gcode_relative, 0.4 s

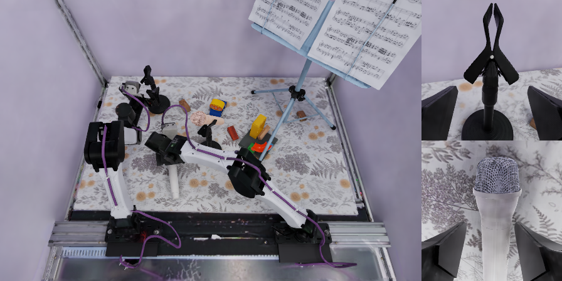R 289 195 38, 51 22 -83, 20 -97 -14, 59. L 558 293 176, 95 -22 19, -24 -97 5, 84. Camera -172 11 989, 50 1 -87, 1 -100 -1

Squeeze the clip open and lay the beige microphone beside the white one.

T1 G91 G1 X1.4 Y1.4 Z15.5 A1.9 B-0.8 C0.1 S60.1
T2 G91 G1 X-0.1 Y0.0 Z-1.0 A0.2 B0.1 C0.0 S83.8
